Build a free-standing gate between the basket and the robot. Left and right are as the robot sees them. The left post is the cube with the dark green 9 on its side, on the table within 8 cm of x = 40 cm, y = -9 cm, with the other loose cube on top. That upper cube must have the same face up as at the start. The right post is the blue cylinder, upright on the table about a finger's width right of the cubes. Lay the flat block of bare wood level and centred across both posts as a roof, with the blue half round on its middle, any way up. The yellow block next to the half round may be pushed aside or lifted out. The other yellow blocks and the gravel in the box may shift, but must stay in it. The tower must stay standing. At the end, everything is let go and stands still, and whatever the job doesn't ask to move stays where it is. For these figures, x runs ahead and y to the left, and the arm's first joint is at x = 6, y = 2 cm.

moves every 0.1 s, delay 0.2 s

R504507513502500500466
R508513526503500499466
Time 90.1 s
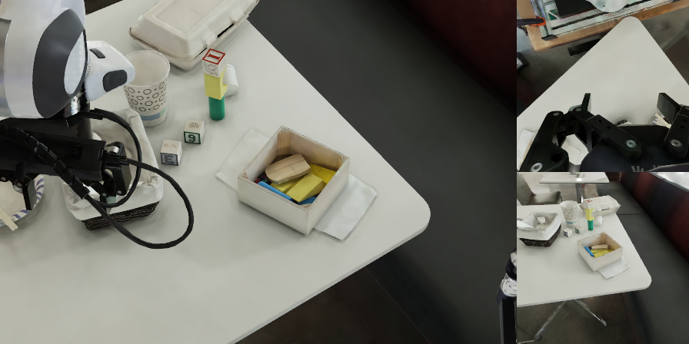C551 R445717405497599484401499513088e438630299

R511519538505500499469
R511518533503500499478
R513519535503500499488
R516518539504500499500
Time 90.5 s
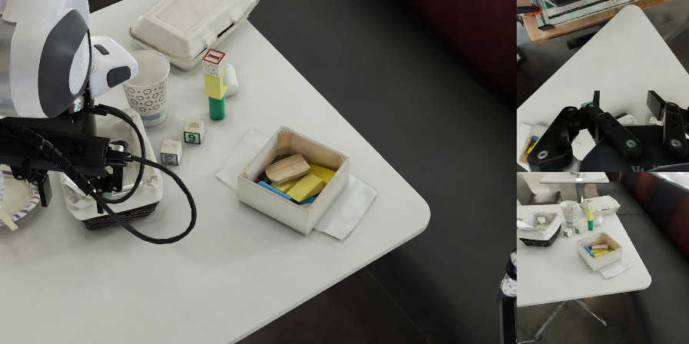C551 R446720412497599487401499514061e438628303

R518519544505500498500
R516515535503499498500
R517516536503499498500
R518517540504499498500
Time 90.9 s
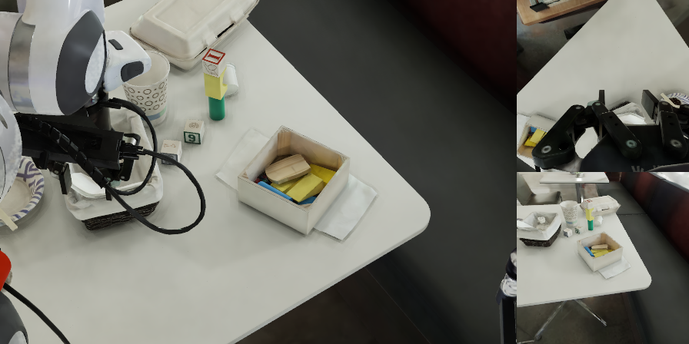C551 R448727423497600492401498515054e439624314

R519518545505499498500
R517515536504499498500
R517517537503499498500
R517517539504498498500
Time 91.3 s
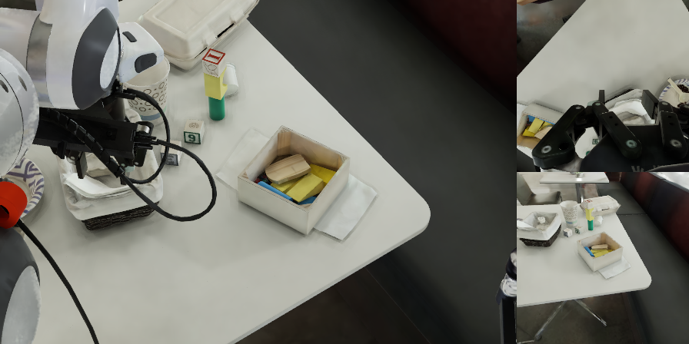C551 R452732433498600496401498516054e440622324

R518519544505498498500
R515516536504499498500
R515517537504499498500
R515518540504499499500
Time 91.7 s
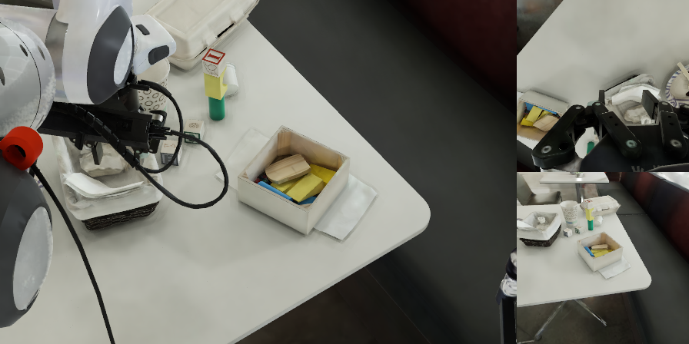C551 R455737444499600501401499516054e440620335

R516519545505499499500
R513516537504499499500
R512517539504499500500
R512518541505499500500
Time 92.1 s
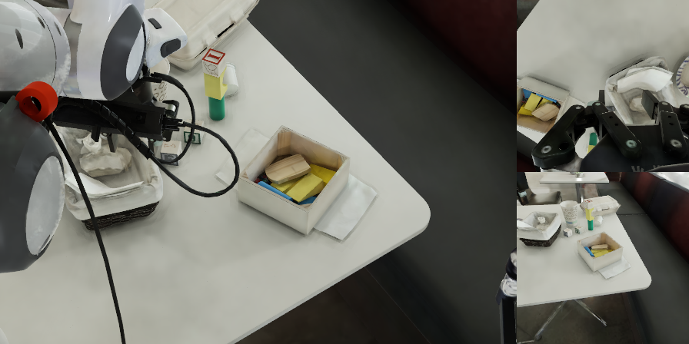C551 R459742454501600505401501516054e441621346

R513520546506500500500
R511516538505500500500
R512518539505500500500
R512518541505499500500
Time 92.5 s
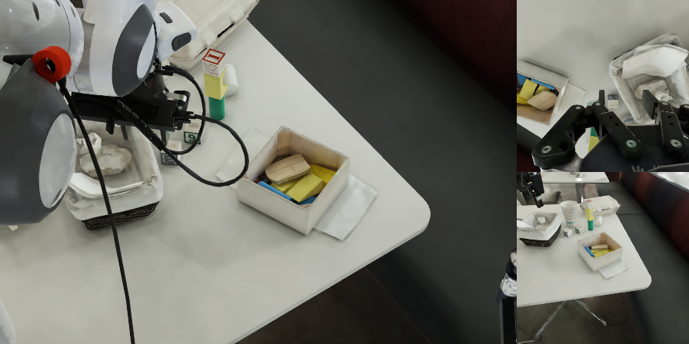C551 R462747464502600509401501517054e441623357

R514519546506499500500
R512516538505499500500
R514518539505499499500
R515519541505500499500
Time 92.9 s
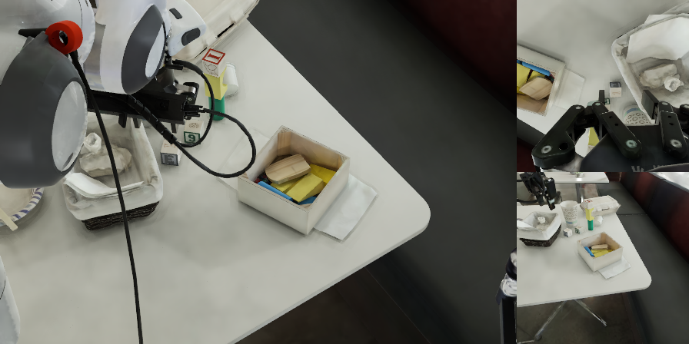C551 R464752475503599514401500517054e442626367

R515519543505500499500
R513516538505500500500
R512517533504499500500
R510517528504499500500
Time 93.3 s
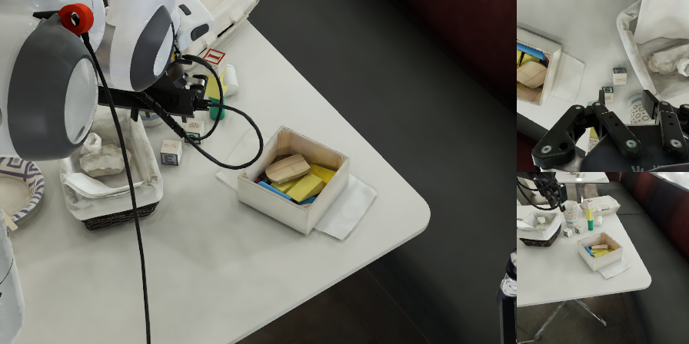C551 R467757485504598517402501518054e442630376

R508516524503499500500
R506514521503499500500
R504511518
R504509516
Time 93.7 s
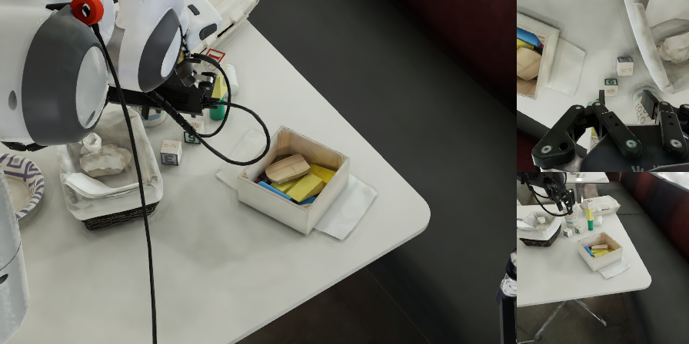C551 R469763491505598519402501518054e442634383

R503507514
R504506513503499501500
R504506513503499501500
R504506512
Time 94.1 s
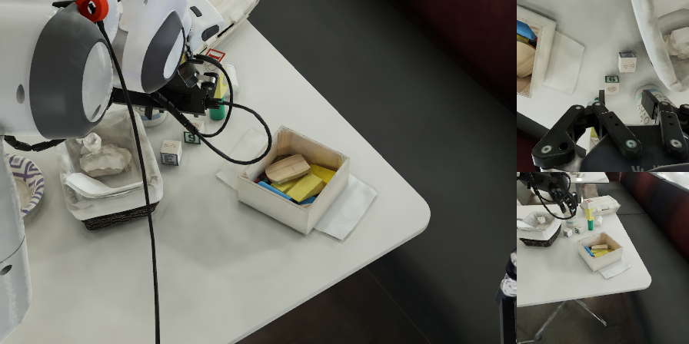C551 R470765494505598520402501518054e443636387

R503504510
R502502508
R501500506
R501499505
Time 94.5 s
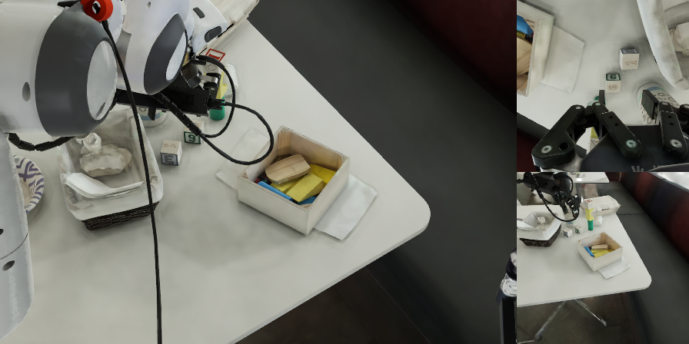C551 R471767495505598520402501518054e443638388

R501499503
R501499502
hold
hold
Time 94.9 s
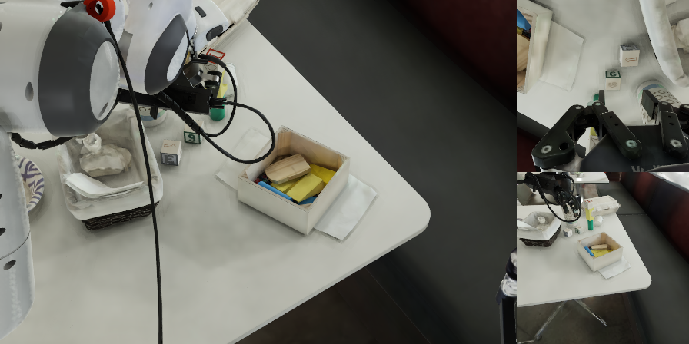C551 R471767497504597522401500517054e444638389

hold
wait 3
R504514503500498500500
R507528506500496500500
R508540510500497500500
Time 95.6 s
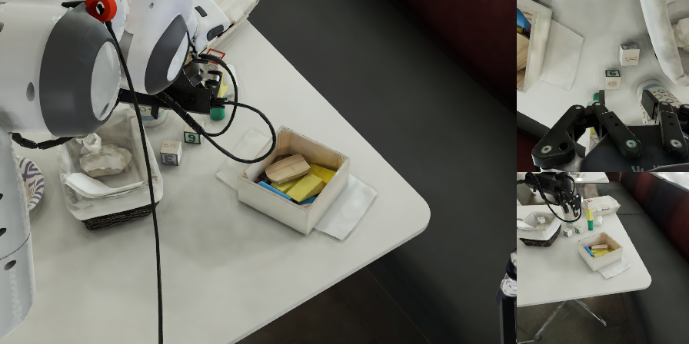C551 R471767497504597522401500517054e444639390

R507543512
R505537512
R502530512
R501523511
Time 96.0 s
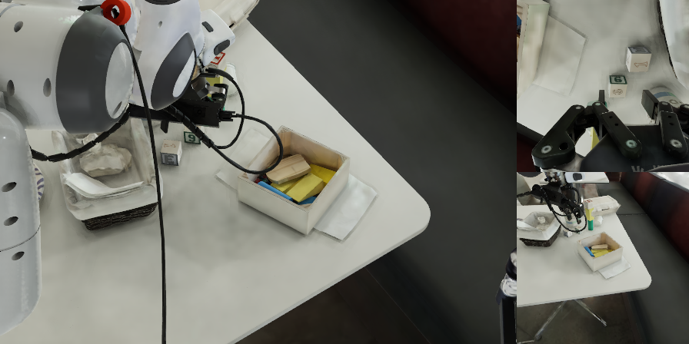C551 R473777498503597522401500514054e446643394

R501517510
R501514508
R501511507
R501507505
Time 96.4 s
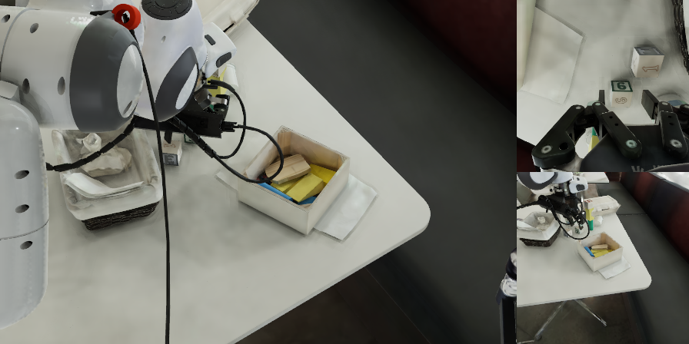C551 R473785501503597522401500514054e447649400

R501507504
R500507504
R500508503
R500509504
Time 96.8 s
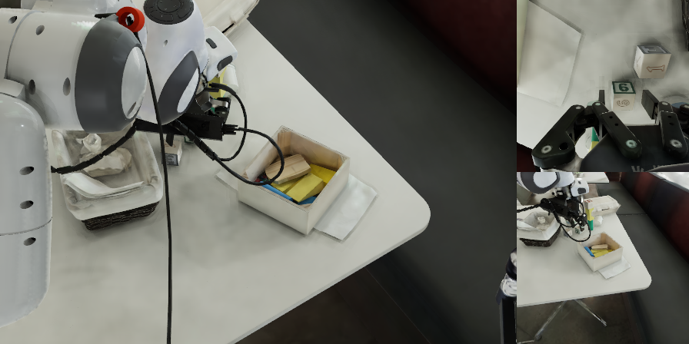C551 R473788502503597522401500514054e447652402

R500507503
R500504502
R500501502
hold
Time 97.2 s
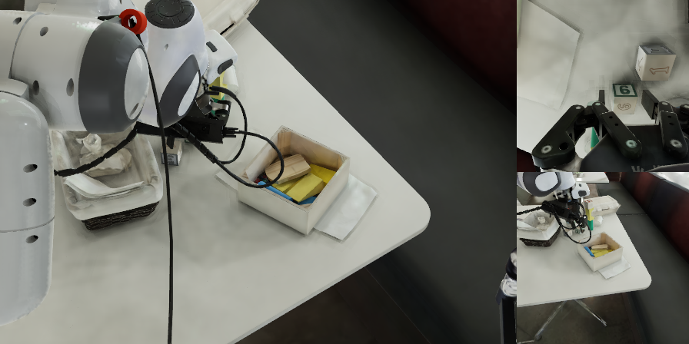C551 R473790503503597522401500514054e448653403

hold
hold
hold
hold
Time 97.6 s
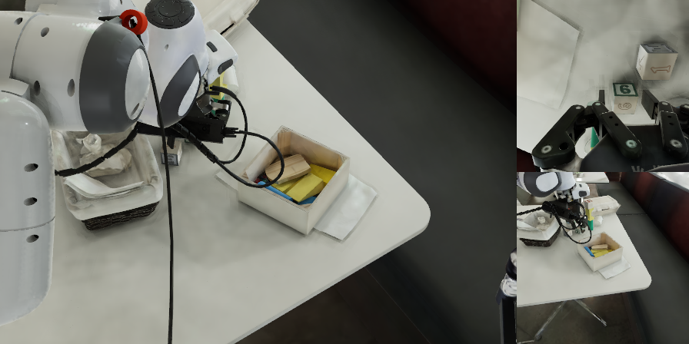C551 R473790503503597523401500514054e448653403

hold
R500500499499500500460
R500500499499500500460
R500500499499500500460
R500500499499500500460
R500500499499500500468
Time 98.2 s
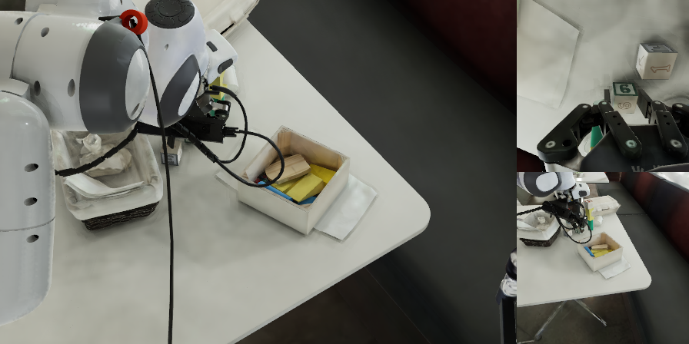C551 R473790503503597523401500514032e448653403

R500500499499500500470
R500500499499500500470
R500500499499500500470
hold
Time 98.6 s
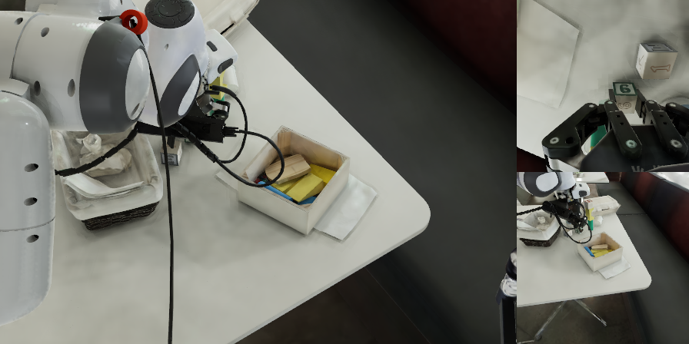C551 R473790503503597522401500514029e448653403

hold
hold
hold
R500488495
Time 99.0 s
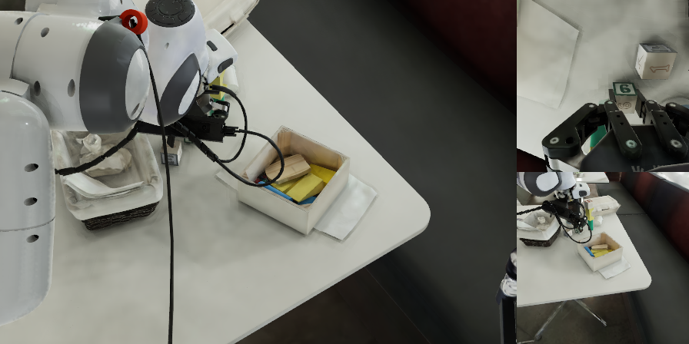C551 R473790503503598522401500514029e448653403

R499477491
R499455484
R498436477
R503435462500507499490
R507443449500513499490
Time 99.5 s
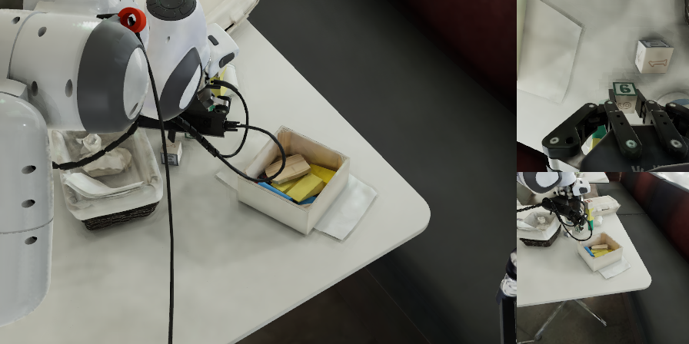C551 R474783503503597522401500514029e447649399

R510460439499519499490
R511473436499521500490
R508483443499519500490
R508485446500519500490
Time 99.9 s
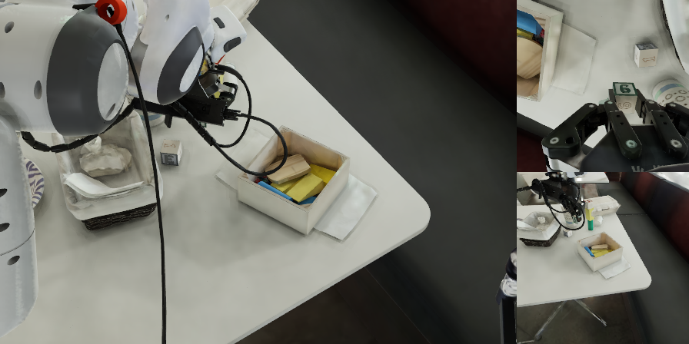C551 R478770494506597522403500526029e445639390

R509484448501520499490
R507484454501518499490
R505485453502520499490
R502486451503521499490
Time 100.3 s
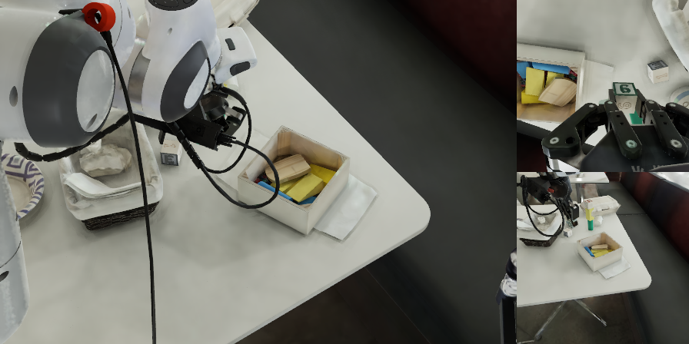C551 R484767478510598517411501546029e444633381

R499488459503518499490
R494491456504519499490
R491493454504521500490
R490495463504517500490
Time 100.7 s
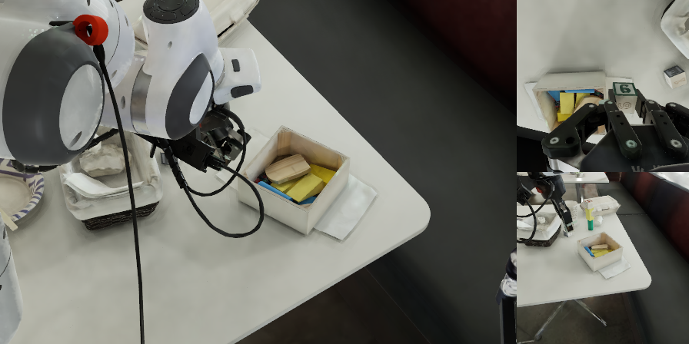C551 R487765466514598514422503562029e443629373

R485498461504518500490
R481500460505520500490
R481500467505517500490
R476504466505517501490
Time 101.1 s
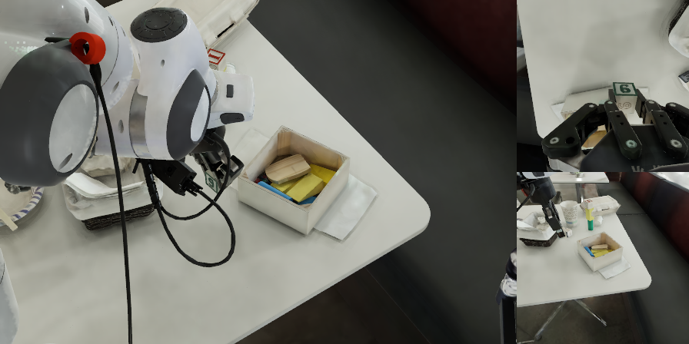C551 R486765455518598510435504576029e444626367

R472506465505518501490
R473506468505517501490
R469509467505517501490
R466511467505518502490
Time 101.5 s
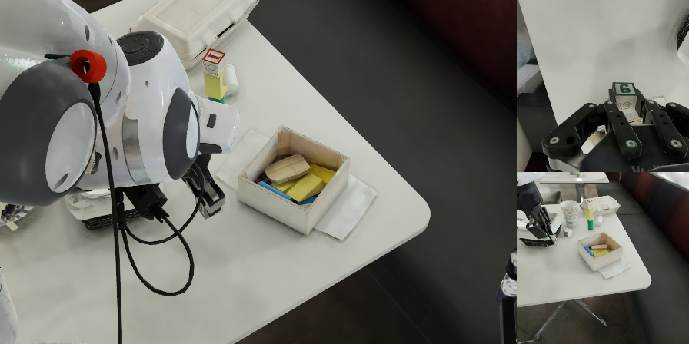C551 R482769445521598506450505586029e444624362

R466511469505517502490
R464512468505518502490
R462513468505519502490
R463512470505518502490
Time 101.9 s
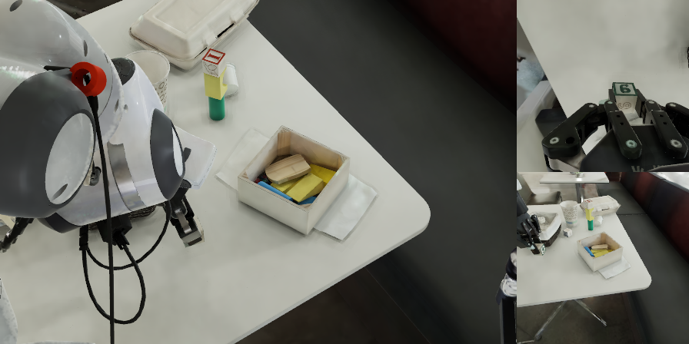C551 R475773435523597503466505594029e444623359

R465517473505516502490
R469519477505513502490
R474519482505510502490
R481521489504507502490
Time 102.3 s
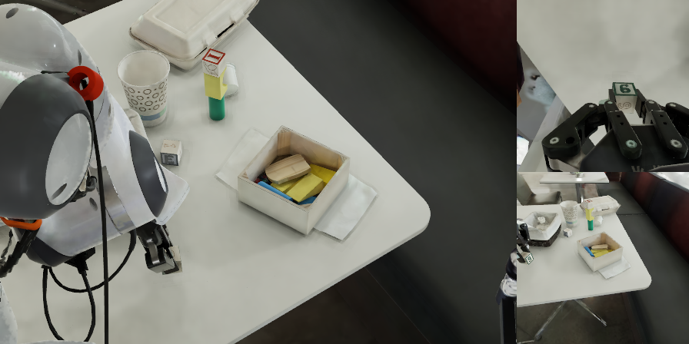C551 R467778427524597500482504598029e444623359

R486522495503504502490
R489521498503502502490
R491520500503501502490
R492517502503501501490
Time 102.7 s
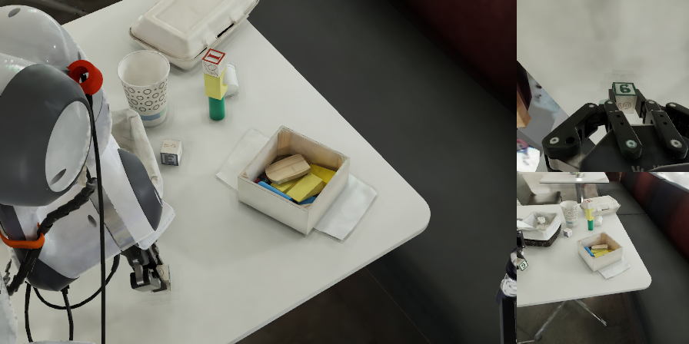C551 R464784423523597500488503599029e443624363

R494514503503501501490
R494513504503500501490
R493512504503500502490
R493512503502500502490
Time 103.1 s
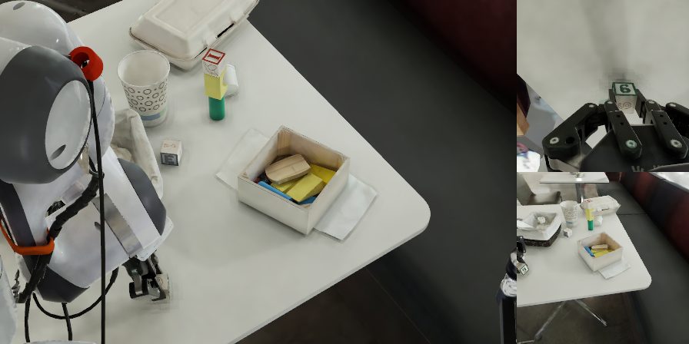C551 R464788423524597500488503599029e442626369

R492509503502500502490
R492506503502500502490
R491505502503500502490
R491505501502500502490
